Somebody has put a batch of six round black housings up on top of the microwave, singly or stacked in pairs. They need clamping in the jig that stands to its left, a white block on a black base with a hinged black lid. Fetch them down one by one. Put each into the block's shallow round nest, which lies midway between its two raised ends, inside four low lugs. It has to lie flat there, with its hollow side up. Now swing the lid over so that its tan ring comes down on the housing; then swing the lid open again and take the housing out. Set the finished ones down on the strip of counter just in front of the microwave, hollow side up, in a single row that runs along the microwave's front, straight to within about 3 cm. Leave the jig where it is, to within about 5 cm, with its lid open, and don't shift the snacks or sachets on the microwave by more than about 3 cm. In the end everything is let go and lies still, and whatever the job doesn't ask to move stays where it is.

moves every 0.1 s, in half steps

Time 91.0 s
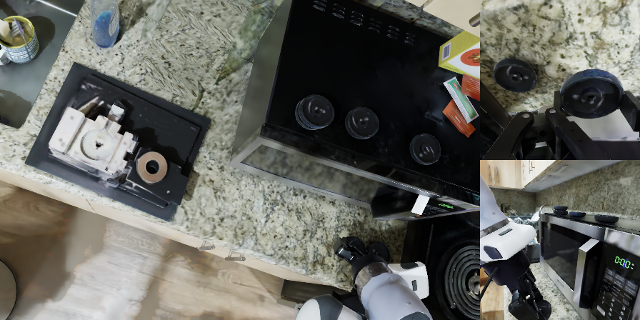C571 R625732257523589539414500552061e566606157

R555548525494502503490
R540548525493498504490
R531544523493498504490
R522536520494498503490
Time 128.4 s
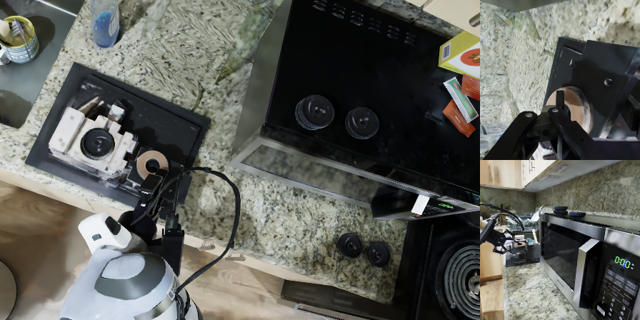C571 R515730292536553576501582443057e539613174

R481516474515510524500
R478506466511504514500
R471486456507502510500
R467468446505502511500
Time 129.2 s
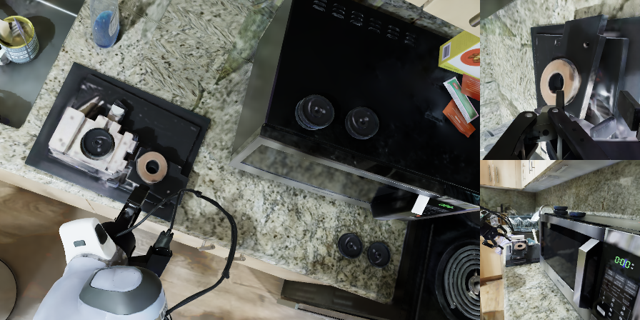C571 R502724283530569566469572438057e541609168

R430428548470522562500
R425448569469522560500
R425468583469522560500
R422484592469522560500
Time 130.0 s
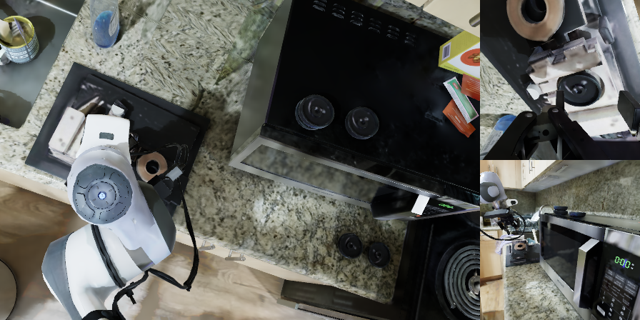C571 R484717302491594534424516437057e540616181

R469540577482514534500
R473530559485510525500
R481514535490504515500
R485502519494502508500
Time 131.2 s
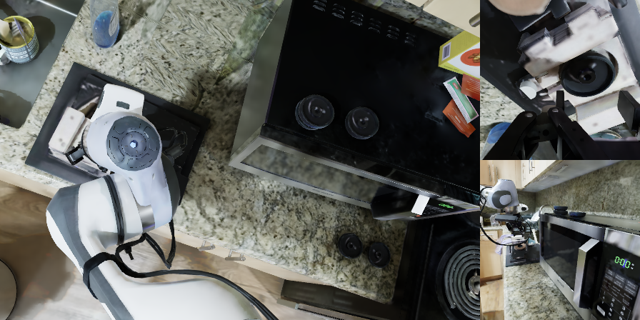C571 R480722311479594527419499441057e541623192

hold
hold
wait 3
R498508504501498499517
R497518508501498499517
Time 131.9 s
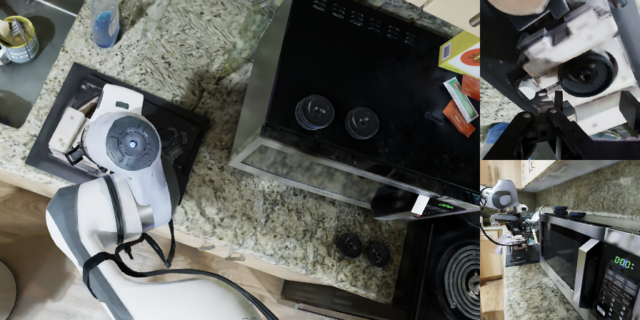C571 R480722311479594527420499441065e541623192

R496528510501500499514
R494532511
R496530510
R496526510
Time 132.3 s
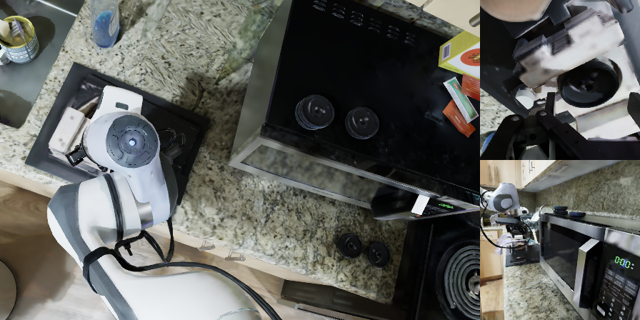C571 R480727311479594525420498441074e540625194

R496522507
R497518506
R498516504
R500514503
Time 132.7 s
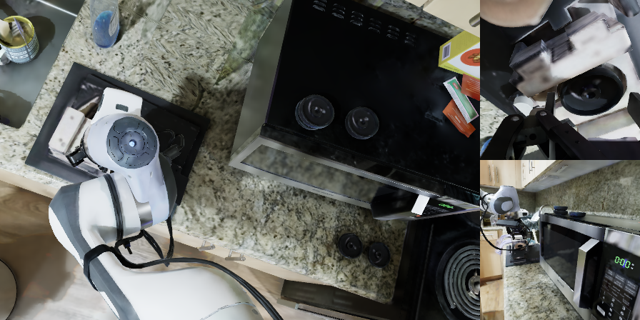C571 R480730311479594525420498441074e540626195

R499510501
R499506501
hold
hold
hold
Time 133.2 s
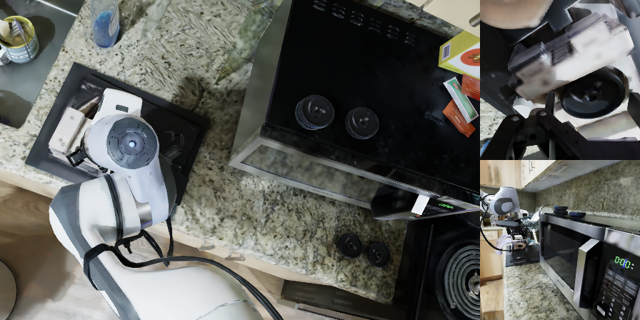C571 R480730311479594526420498441074e540627195

R500500500504500499460
R501502499504500499460
R503502497501500499460
R503502497501502499460
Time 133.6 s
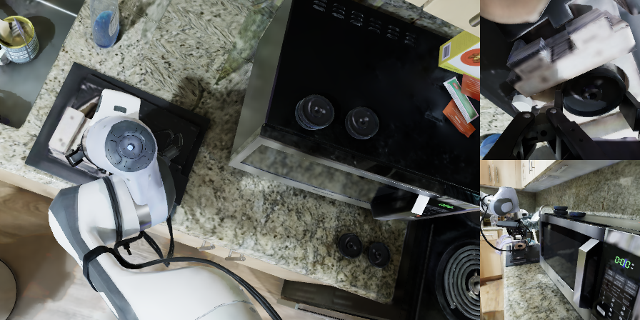C571 R479730312479594527420500440060e540627195

R504502496500502500460
R504502496500502500460
R504502496
R504502496
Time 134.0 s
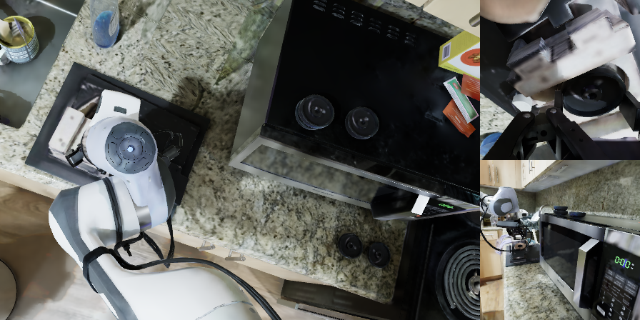C571 R479730312479594528420500440060e540626195

R504502496
R504502496
R504502496
R504502496
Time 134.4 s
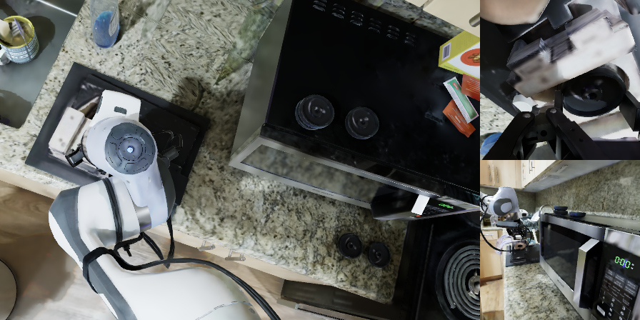C571 R479730312479594528420500441060e540626195

R504502496
R504502496
R503486497
R503468497
R501446499
R499422499
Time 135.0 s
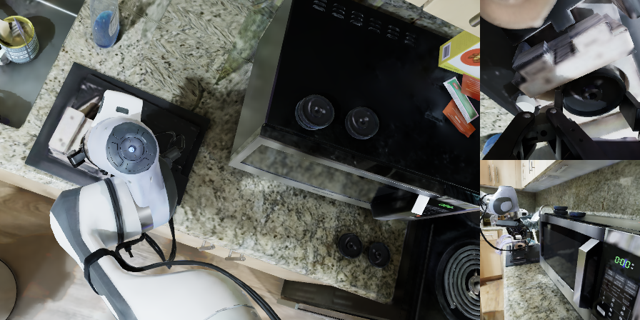C571 R481728311480594528419500441060e540625194

R502404496500502500490
R509392492501504501490
R546412467504516504490
R582436441510526507490
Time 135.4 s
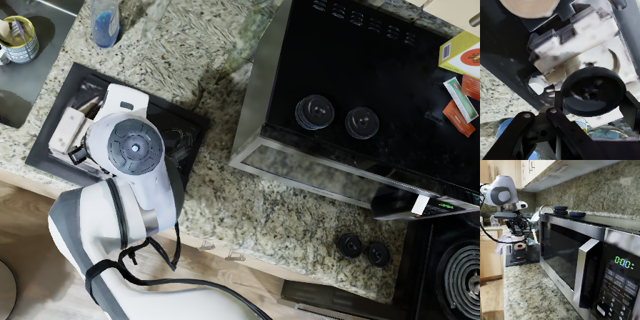C571 R484717309482594530417502444060e542620187

R616462413511534509490
R635474395515540510490
R643480389517542512490
R644480390517542512490
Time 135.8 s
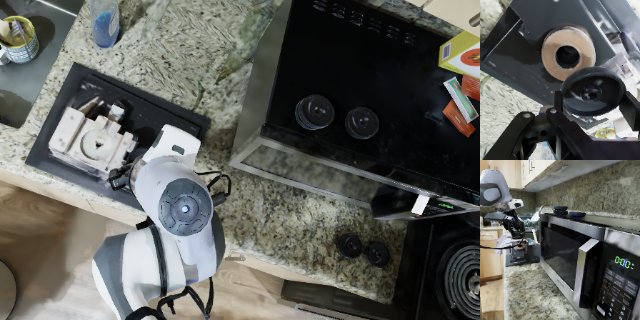C571 R505716297486591539407502462060e548610172

R644484401515540510490
R642486417513538507490
R641490437511536506490
R643494452511534503490
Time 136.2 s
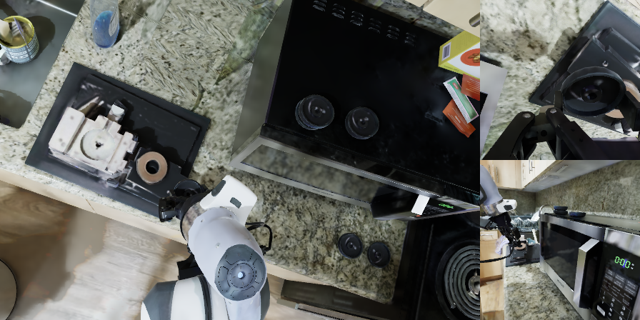C571 R529718284492589545402500482060e553605158

R642496464510534502490
R642498472510532499490
R641498476510532499490
R641498479510530499490
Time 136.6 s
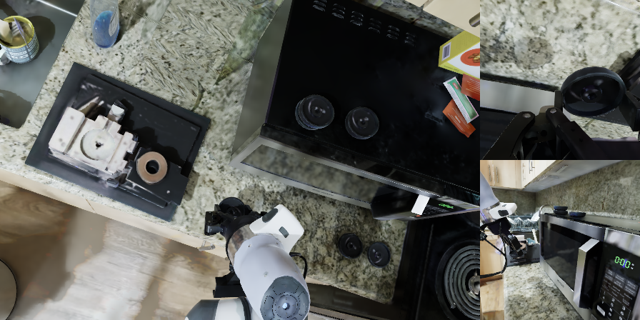C571 R553722276501588547400500501060e556604152

R642498481510530499490
R645498481510530499490
R647498483509530497490
R647498486509530497490
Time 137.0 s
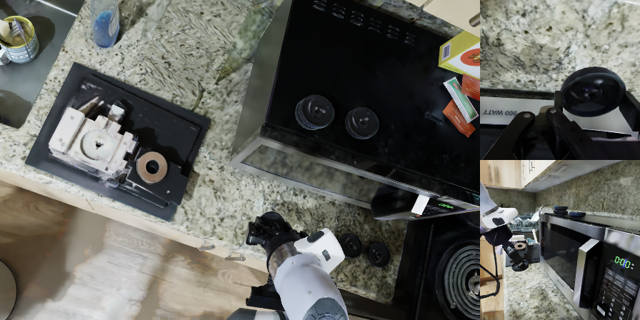C571 R576726270509588547402500518060e558604150

R646498488509530497490
R646500491509530497490
R633508497506526497490
R623518504501522499490
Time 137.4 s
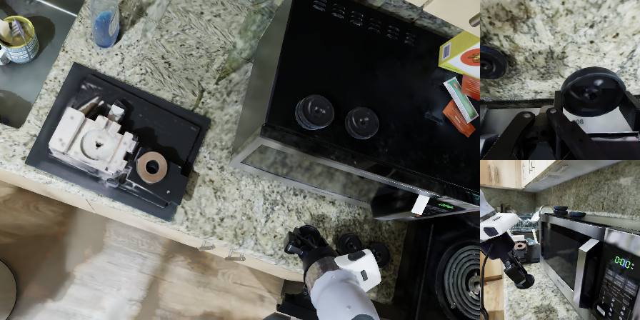C571 R597728263516587546406500534060e561604151

R599528516497514500490
R580534529494508500490
R561536544493500501490
R548540551490496501490
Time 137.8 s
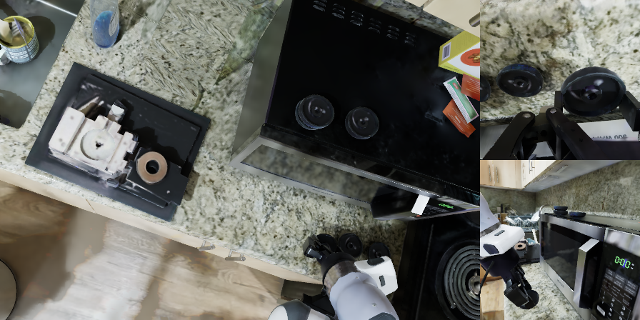C571 R608735260518589541409499541060e564605157

R536538552490494501490
R526536550489494503490
R515528547491494503490
R510522545493494501490
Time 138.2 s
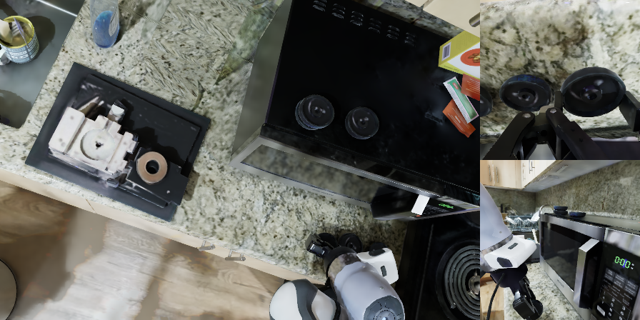C571 R611742261516592536409500541060e565607164

R508516543494494503490
R506514541494494503490
R505510540496494501490
R505506540496494501490
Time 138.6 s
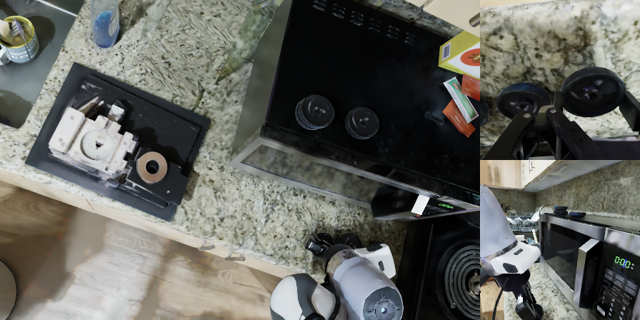C571 R611745261515593533409500541060e566608168

R503504538497494500490
R503504538499494501490
R503502538
R503502538499494501490
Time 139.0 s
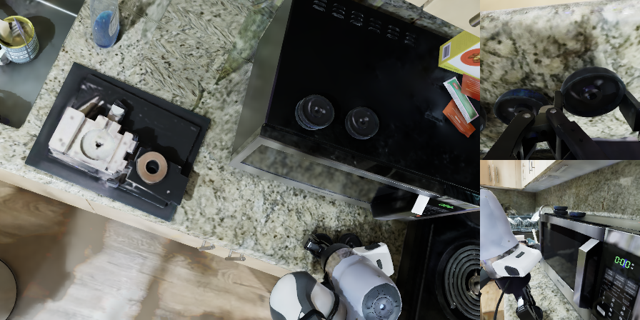C571 R611747260515594531409500541060e566609169

R505498540
R505496540
R506492541
R506492538
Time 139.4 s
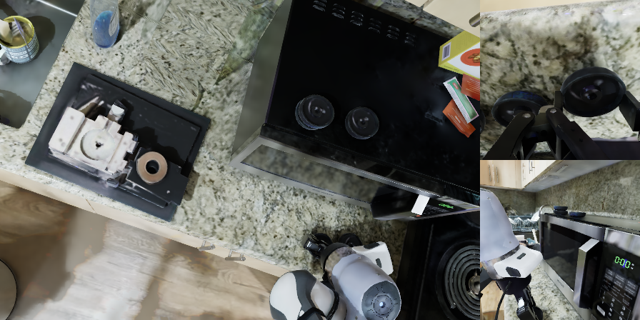C571 R611747261514594531409500541060e566609170

R506492538
R506492538
R506492536
R507496524
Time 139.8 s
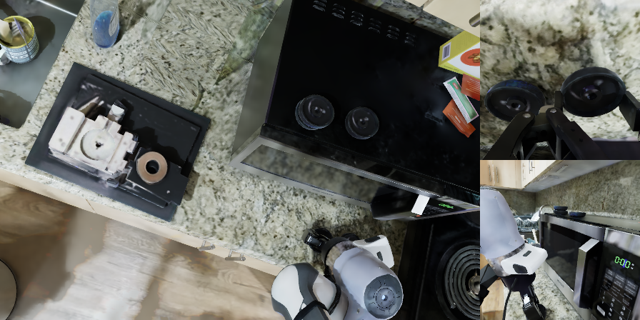C571 R611747264513594531408500539060e566610171

R505498514
R504500504
hold
R497498497
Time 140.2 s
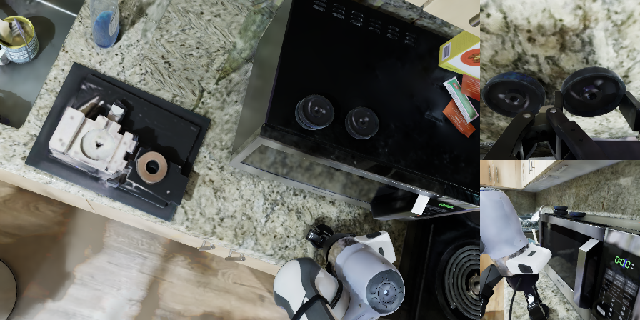C571 R612747266513594531408500539060e567610172

R497498497
R497498497
R497498497
R497498497
R497498497
R497498497
R497498497
R497498497
R497498497
R497498497
R497496497
R497496497
R499496499
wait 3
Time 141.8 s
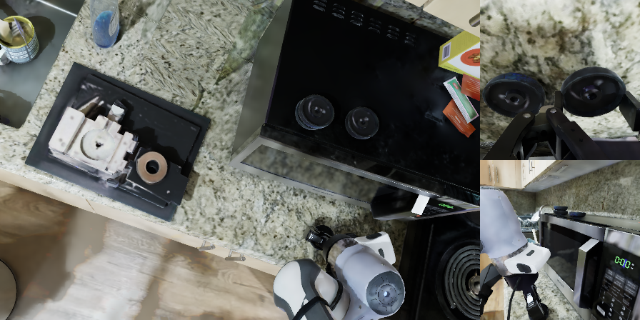C571 R612746265513594532408500539060e567610172

hold
hold
R500500500500500500514
R500500500500500500511
R500500500500500500511
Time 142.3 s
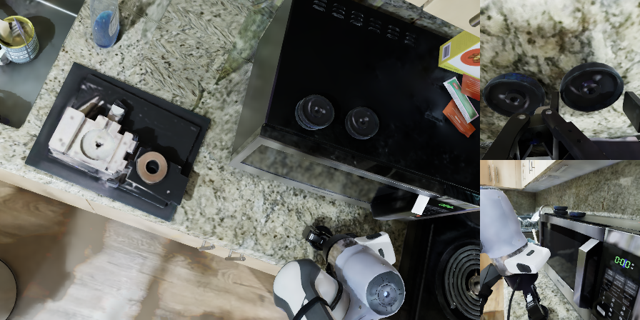C571 R612746265513594532408500539069e567610172

R500502500500500500505
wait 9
R499484496
R497468491
R495438483
